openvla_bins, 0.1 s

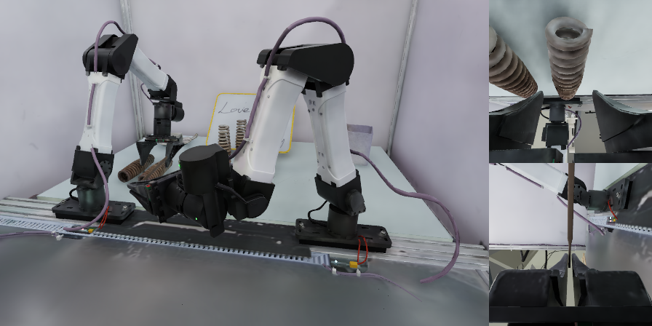R -206 46 581, -69 -23 68, 8 92 39, 4. L -289 0 980, -6 99 9, 98 7 -18, 74. Camera 403, 0 -93 -36

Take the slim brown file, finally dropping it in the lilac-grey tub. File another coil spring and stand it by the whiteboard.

128 128 128 128 128 128 0 128 130 129 128 129 128 221
